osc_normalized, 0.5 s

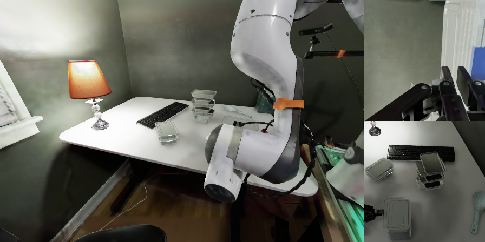R 365 -56 122, 4 -100 0, 0 0 -100, 14. Camera 323 506 414, 43 -78 -45, -87 -48 0

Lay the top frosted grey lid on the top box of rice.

[0.000, 0.000, 0.014, 0.000, 0.000, 0.000, 1.00]
